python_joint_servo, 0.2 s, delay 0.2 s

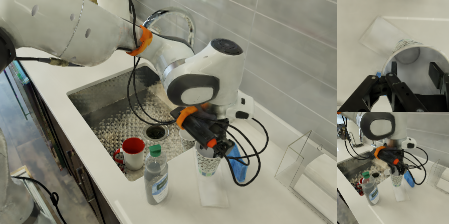R joints -15 5 -10 -121 1 126 -20, 507 -229 143, 0 0 -100, 6 100 0, 52. Camera 79 -567 798, 46 57 -68, 78 -63 0
arm.servo_j([-0.261, 0.087, -0.167, -2.107, 0.021, 2.195, -0.351])
arm.gripper.move(0.052)

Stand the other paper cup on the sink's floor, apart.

arm.servo_j([-0.204, 0.030, -0.119, -2.190, 0.007, 2.226, -0.237])
